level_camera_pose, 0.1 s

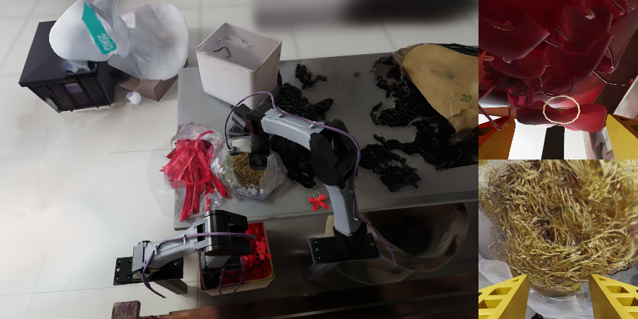R 55 844 510, 0 100 -1, 7 1 100, 49. L -127 1123 188, -10 99 4, 29 7 -95, 77. Camera 915, -1 85 52, 100 1 0
R514711378500600499507501600049 L468781297490599504529507405077

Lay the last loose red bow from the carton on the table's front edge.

R514714377501600499508501600044 L468781297490599504529507405072
